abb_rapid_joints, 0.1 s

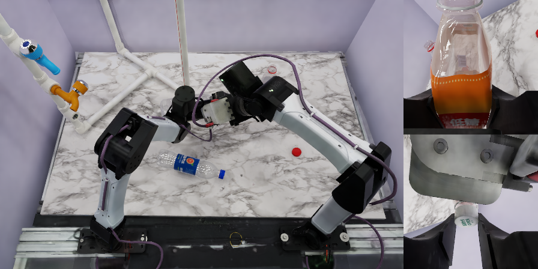R joints 43 94 95 -62 19 -74, 341 -106 247, 55 8 -83, 76 36 54, 29. L joints -33 121 65 58 47 32, 397 -86 156, 17 -99 1, -81 -15 -56, 41. Camera -168 40 957, 49 -1 -87, -1 -100 0
T_ROB_R: MoveAbsJ [43.2,93.9,94.8,-61.5,18.9,-74.5], vmax, fine, tool0;
T_ROB_R: g_MoveTo 29.3;
T_ROB_L: MoveAbsJ [-33.0,120.8,64.6,58.2,46.8,32.5], vmax, fine, tool0;
T_ROB_L: g_MoveTo 41.1;

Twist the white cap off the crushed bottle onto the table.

T_ROB_R: MoveAbsJ [44.6,90.9,91.4,-61.1,21.0,-89.2], vmax, fine, tool0;
T_ROB_R: g_MoveTo 0.0;
T_ROB_L: MoveAbsJ [-32.9,121.0,64.8,59.9,47.3,32.0], vmax, fine, tool0;
T_ROB_L: g_MoveTo 0.0;
